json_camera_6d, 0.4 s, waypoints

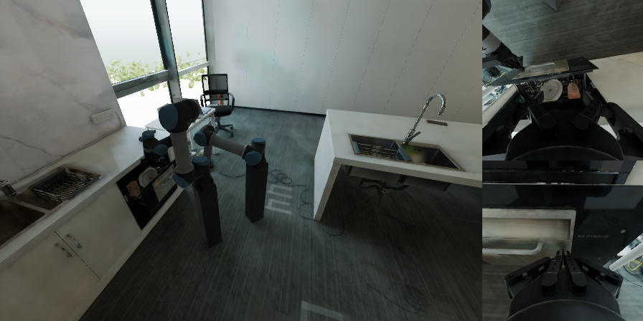R -626 117 1811, -79 35 51, 27 -55 79, 2. L -699 30 1454, -26 71 66, -47 51 -72, 84. Camera 861, 0 -82 -57
{"right": {"position": [-0.626, 0.117, 1.811], "rotation": [-0.556, -0.757, -0.343, 0.266, -0.553, 0.790], "gripper": 0.002}, "left": {"position": [-0.699, 0.030, 1.454], "rotation": [0.847, 0.492, -0.199, -0.465, 0.508, -0.725], "gripper": 0.084}}

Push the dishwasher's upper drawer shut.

{"right": {"position": [-0.706, 0.102, 1.831], "rotation": [-0.553, -0.758, -0.345, 0.266, -0.553, 0.789], "gripper": 0.002}, "left": {"position": [-0.699, 0.030, 1.454], "rotation": [0.848, 0.492, -0.199, -0.465, 0.508, -0.725], "gripper": 0.085}}
